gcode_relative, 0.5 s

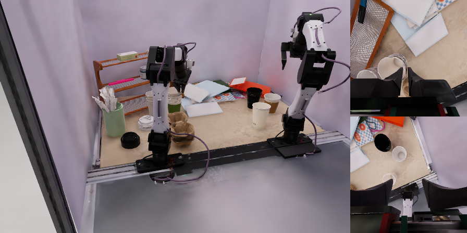R 193 -396 307, 50 -24 -83, -43 -90 0, 86. L 383 113 168, 49 -29 -82, -59 -80 -7, 14. Camera -779 419 675, 85 -20 -49, -23 -97 -1

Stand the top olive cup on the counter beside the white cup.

T2 G91 G1 X0.6 Y-0.1 Z-0.6 A0.0 B0.0 C0.0 S1.3
